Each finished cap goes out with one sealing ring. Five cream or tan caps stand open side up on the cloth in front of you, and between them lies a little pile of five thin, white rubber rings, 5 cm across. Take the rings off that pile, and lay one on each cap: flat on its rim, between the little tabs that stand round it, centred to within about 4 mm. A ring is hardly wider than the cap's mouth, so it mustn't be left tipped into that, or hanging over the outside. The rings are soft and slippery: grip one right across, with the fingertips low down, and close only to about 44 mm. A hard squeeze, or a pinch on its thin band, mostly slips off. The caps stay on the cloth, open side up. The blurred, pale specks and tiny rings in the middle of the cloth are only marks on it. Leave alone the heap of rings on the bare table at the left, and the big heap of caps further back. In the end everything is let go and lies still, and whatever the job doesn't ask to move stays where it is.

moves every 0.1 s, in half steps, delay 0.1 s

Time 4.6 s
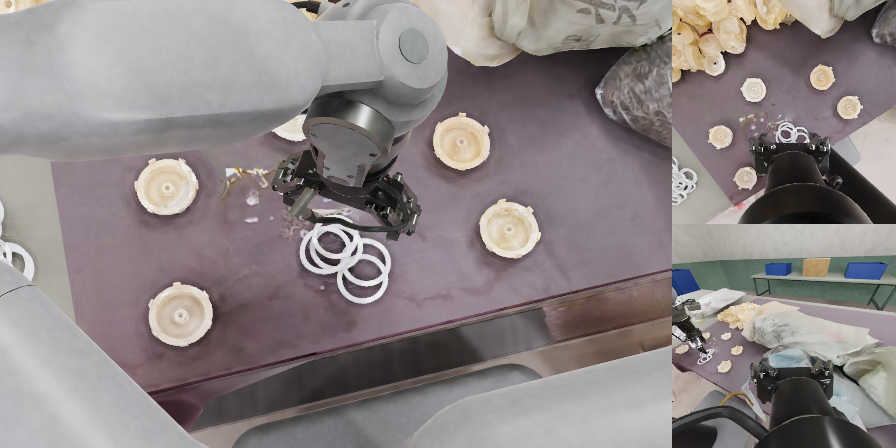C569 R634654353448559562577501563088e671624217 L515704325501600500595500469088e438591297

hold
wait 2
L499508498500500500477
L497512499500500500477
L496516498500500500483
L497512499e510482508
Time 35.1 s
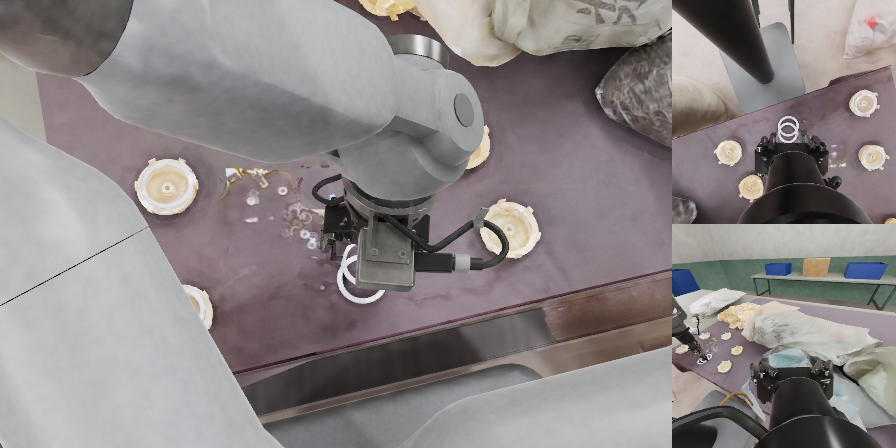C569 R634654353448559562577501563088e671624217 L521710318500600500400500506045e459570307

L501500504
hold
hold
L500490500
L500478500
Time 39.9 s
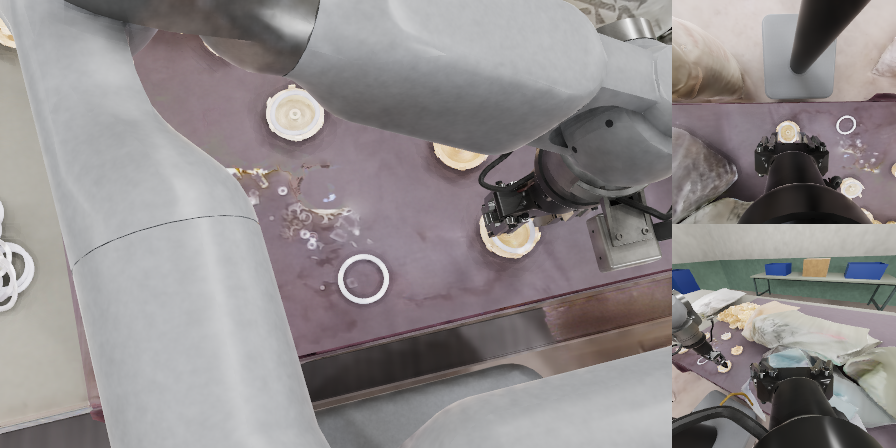C569 R634654353448559562577501563088e671624217 L557706327497600508403499475047e476596322

L498500501500500500511
hold
hold
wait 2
L500492500
L500486500
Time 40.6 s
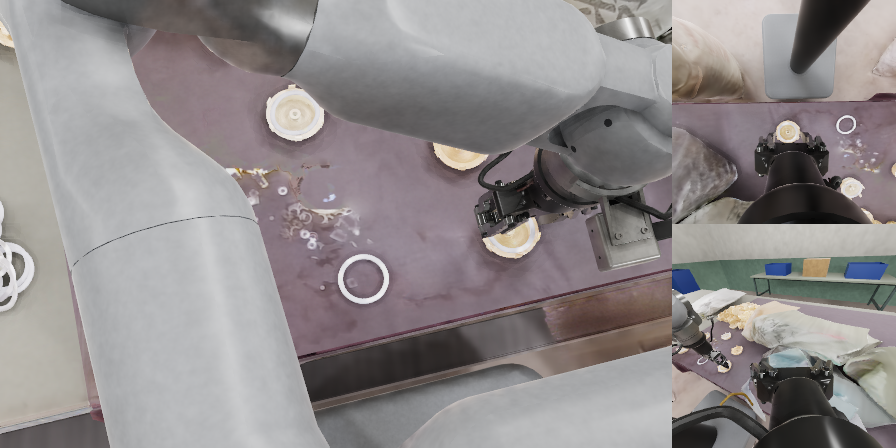C569 R634654353448559562577501563088e671624217 L557706327497600508403499475059e476595322

L502476499
L501472497
L502482499e492498498
L500494500e494506499
hold
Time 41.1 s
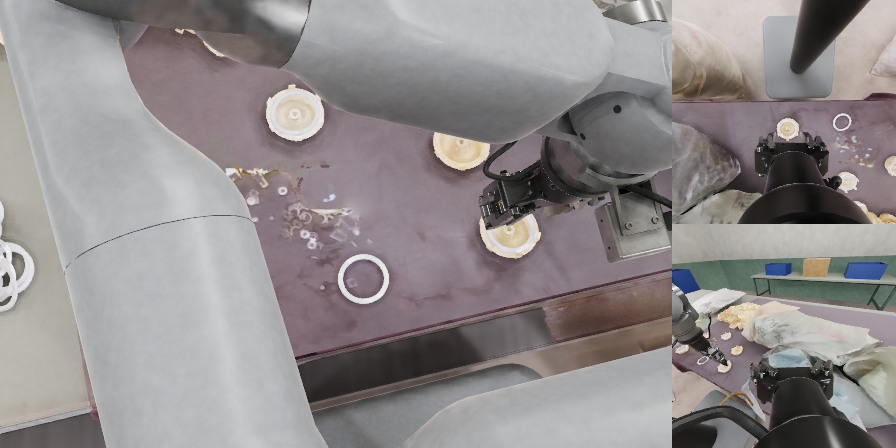C569 R634654353448559562577501563088e671624217 L557702327497600508403499475059e474594321

hold
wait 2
L481502496499494498500e481498493
L436506490496476498500e436496475
L381510475493452497500e388492449
L352510456492440496500e357492422
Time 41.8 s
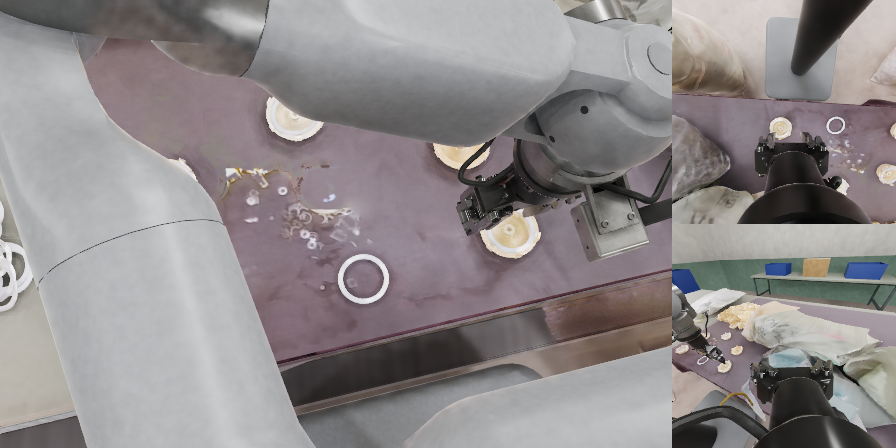C569 R634654353448559562577501563088e671624217 L549702326498600506407500463059e467594317

L353508441491438494500e356492405
L381504435492446496500e383494407
L425502451494466499500e428496435
L471500474497486499500e471498471
L494500494
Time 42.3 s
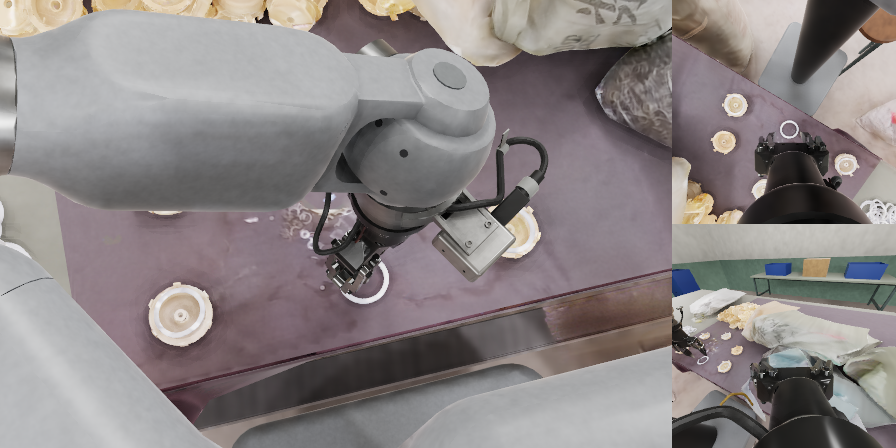C569 R634654353448559562577501563088e671624217 L521704314500600500431500427059e440594300

hold
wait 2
L500512500
L498524501
L497528499
L500528500
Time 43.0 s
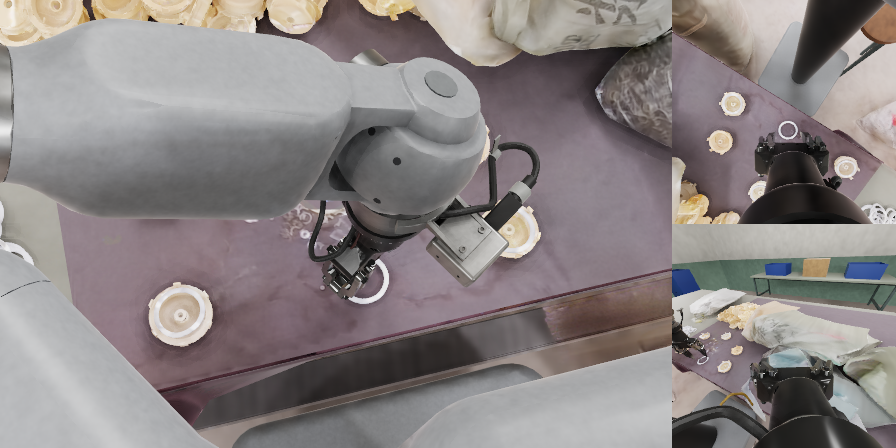C569 R634654353448559562577501563088e671624217 L520706314500600500432500427059e439594299

L500526500
L500518500
L500510500
L501508502
L500506500500500500486
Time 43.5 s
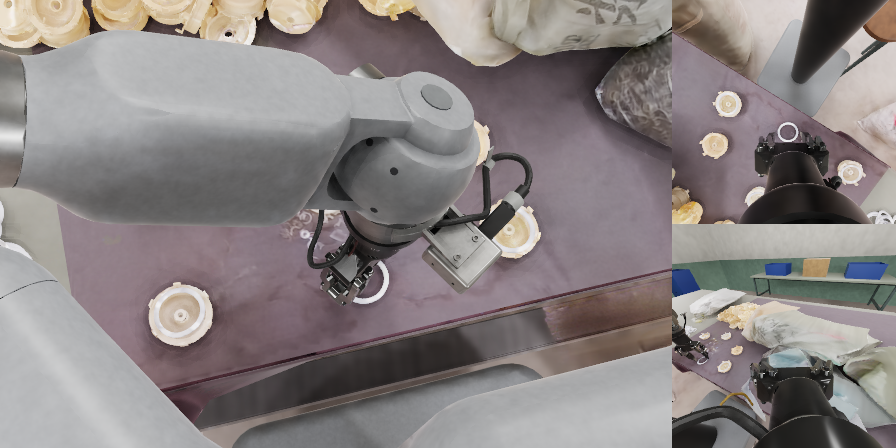C569 R634654353448559562577501563088e671624217 L520710314500600500432500427059e440597300

L500504500500500500486
L501502502500500500489
L502504503500500500495
L502504503
L502504503
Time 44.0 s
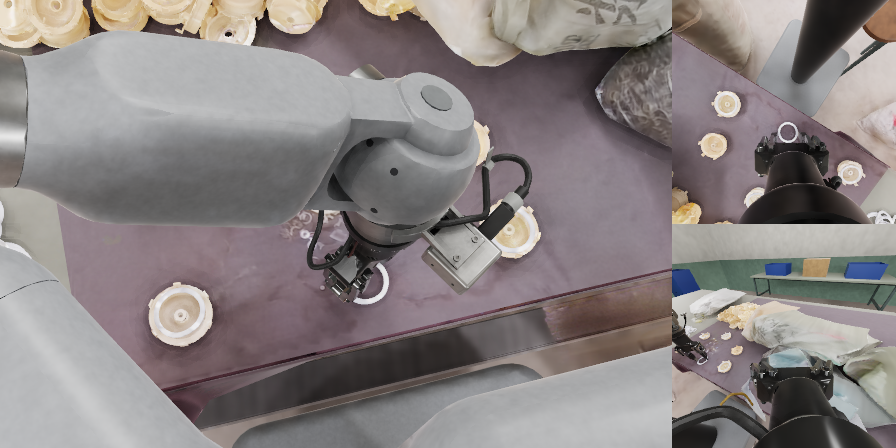C569 R634654353448559562577501563088e671624217 L520711314500600499432499427046e440596300

L501504502
L501492502
L501480502
L501470502e499470496
L501468502e499468496
L499470503
L500470500
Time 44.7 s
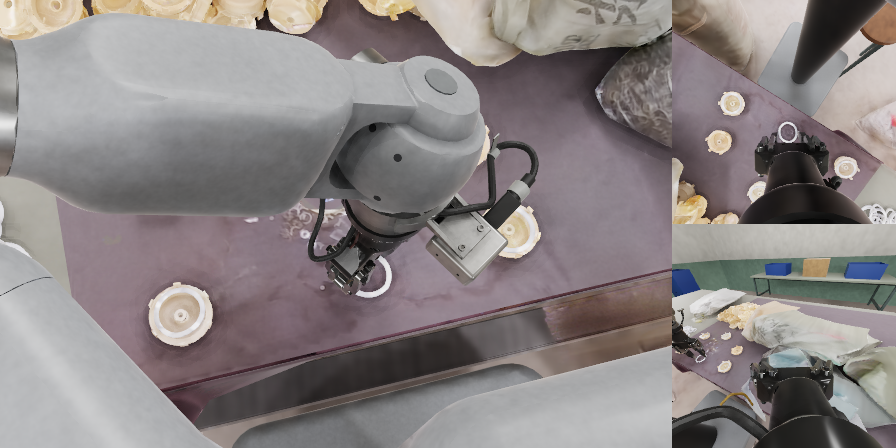C569 R634654353448559562577501563088e671624217 L520705314500600499432499427045e440593300

L501476502
L503486501
L502496499
hold
hold
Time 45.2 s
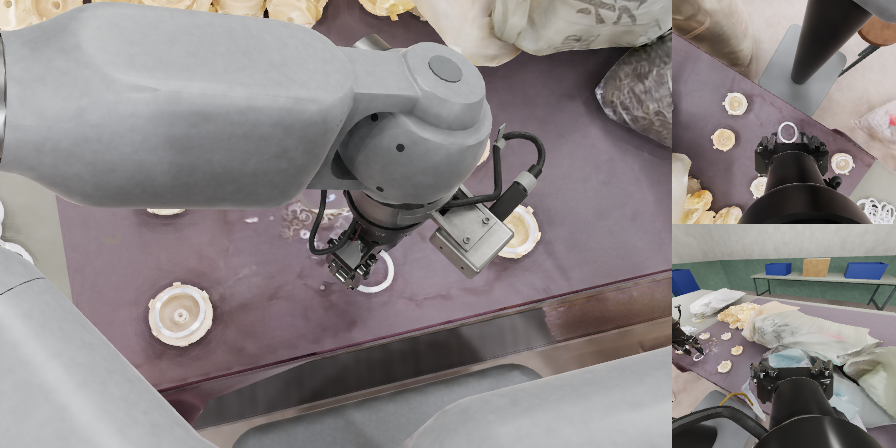C569 R634654353448559562577501563088e671624217 L520702314500600500432500427045e441590300

hold
L505500511e506500506
L515504541501496502500e525500524
L534506581501490502500e551500548
L555506612502484503500e575502563
L573504629501482502500e592506571
L587500625502482499500e599508567
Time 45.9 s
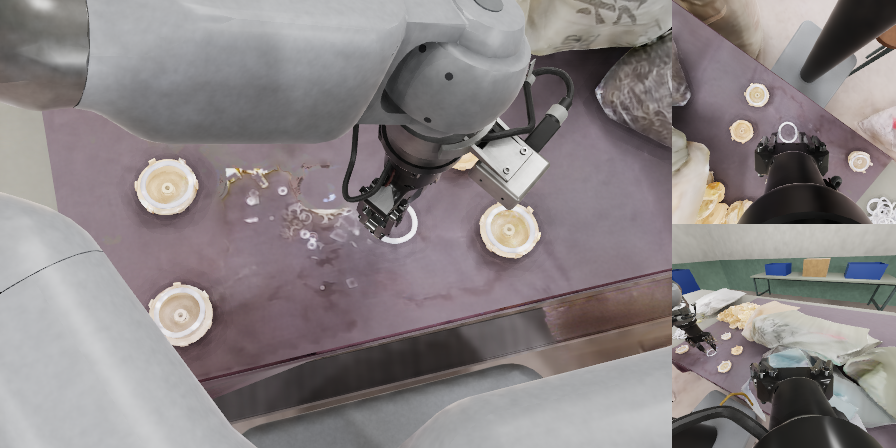C569 R634654353448559562577501563088e671624217 L531703333498600499439498421045e452590309

L588494612503482498500e593506554
L579492587502486496500e580506541
L552494554501490497500e551506524
L521498525e524504511
L506500506
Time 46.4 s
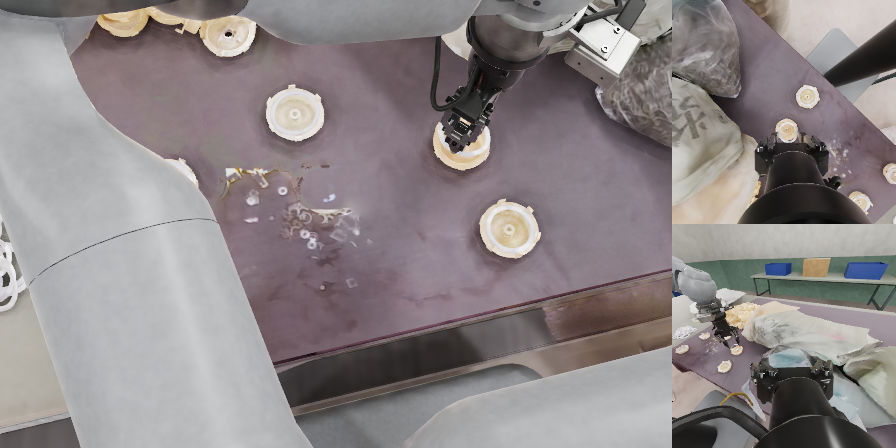C569 R634654353448559562577501563088e671624217 L546701350500600500447500415045e468592319

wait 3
L500506500
L500510500
L500512500
L498512501
L498512501
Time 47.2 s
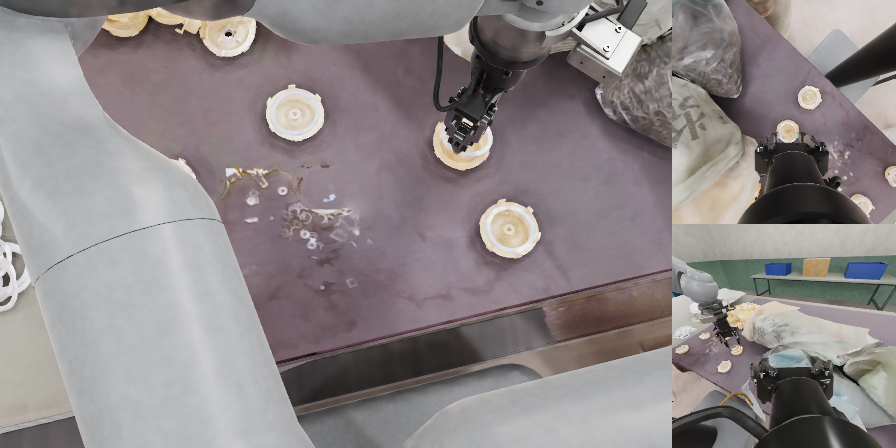C569 R634654353448559562577501563088e671624217 L546703350500600500447500415045e469593319

L498510501
L498510501
L499510503
L498510501
L499510503
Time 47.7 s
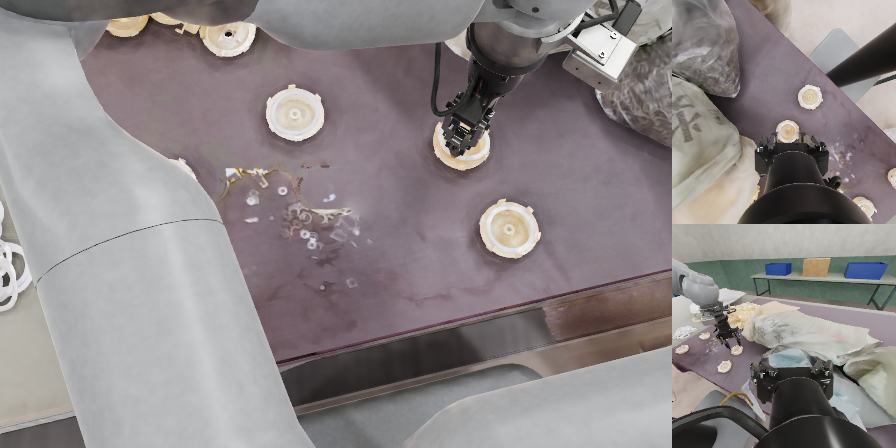C569 R634654353448559562577501563088e671624217 L546705350500600500447500415045e469594319

L498510501
L499508503
L498504501
hold
hold
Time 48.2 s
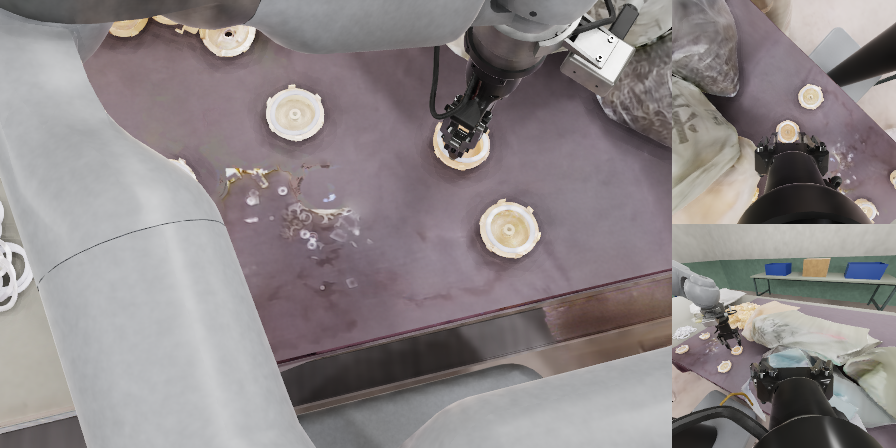C569 R634654353448559562577501563088e671624217 L546706350500600500447500415045e469594319

L499502503500502500514
L499502503500502500514
L498502501500500500511
hold
hold
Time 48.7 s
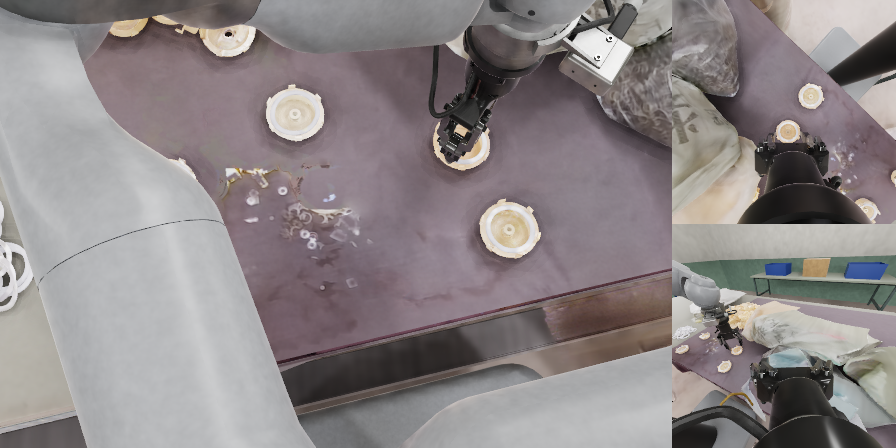C569 R634654353448559562577501563088e671624217 L546706351500600500447500415058e469594319

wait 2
L500488500
L500478500
L500468500
L502466499
L500466500
L500476500
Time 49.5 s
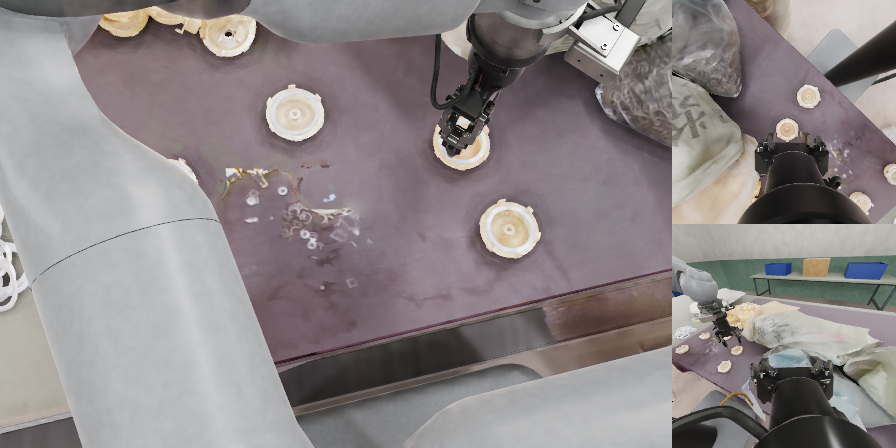C569 R634654353448559562577501563088e671624217 L545701350500600500447500415059e468591318

L496476498
L492472496
L491466497
L492468496
L492468496
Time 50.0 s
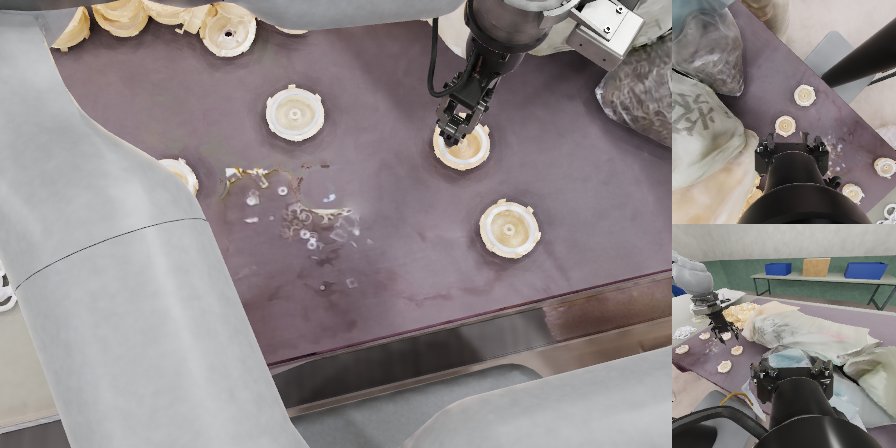C569 R634654353448559562577501563088e671624217 L543695350500600500447500415059e466587317

L495476496
L491476497
L486476493
L483472492e488466486
L485474491e490464485
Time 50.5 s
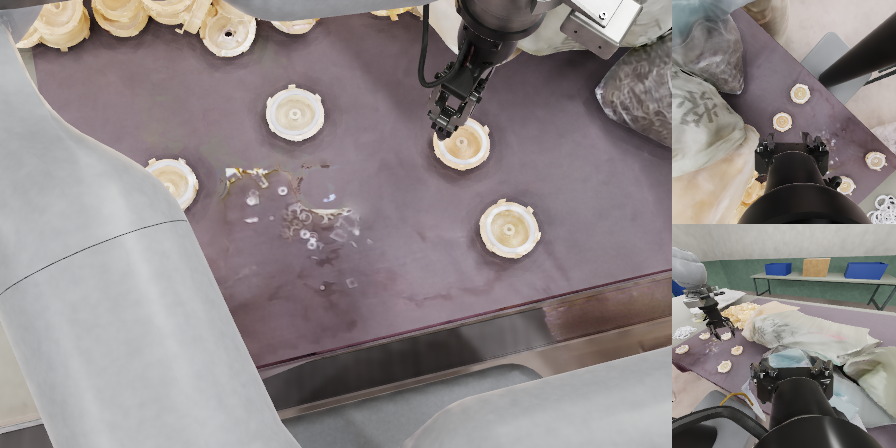C569 R634654353448559562577501563088e671624217 L541689348501600499447500415059e463583315

L483478497
L491488497
L498496497
hold
hold
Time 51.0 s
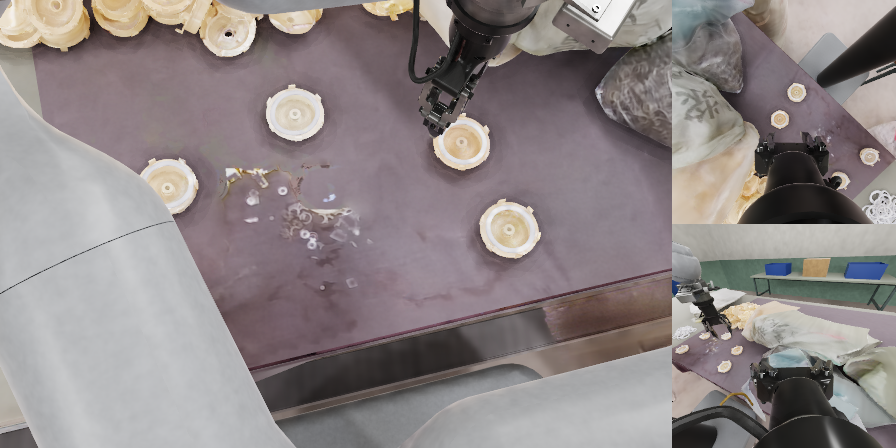C569 R634654353448559562577501563088e671624217 L539686348501600500447500415059e462579313

hold
hold
hold
hold
hold
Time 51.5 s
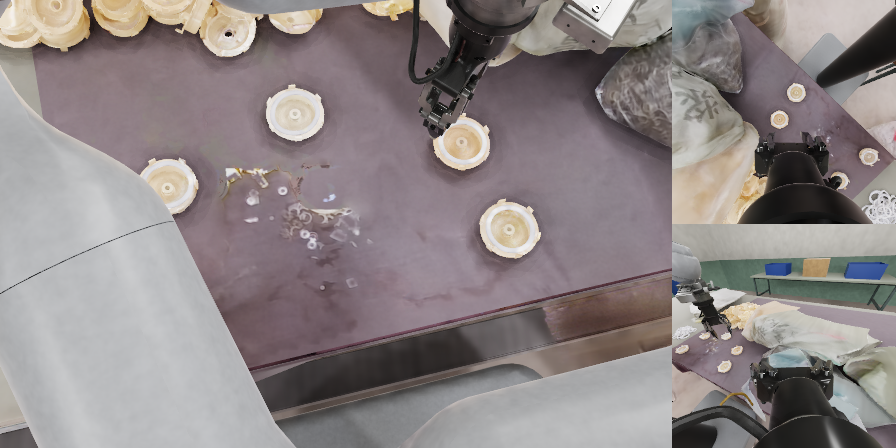C569 R634654353448559562577501563088e671624217 L539686348500600500447500415059e462579313

hold
hold
hold
hold
hold
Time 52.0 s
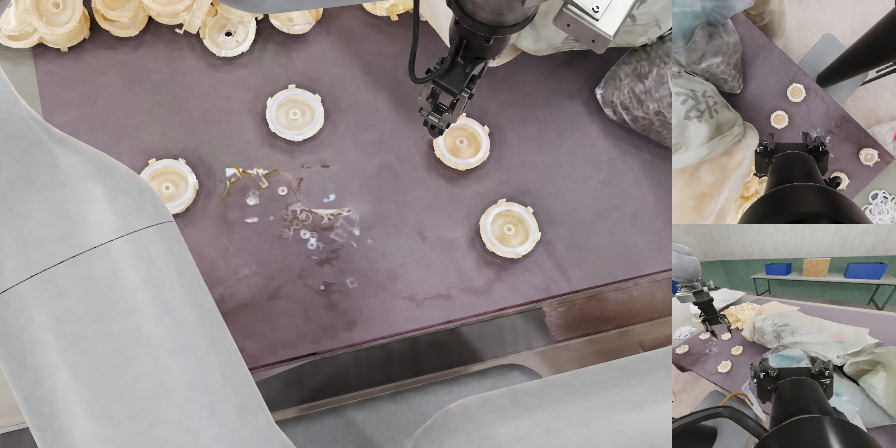C569 R634654353448559562577501563088e671624217 L539686348500600499447500415059e462579313

done
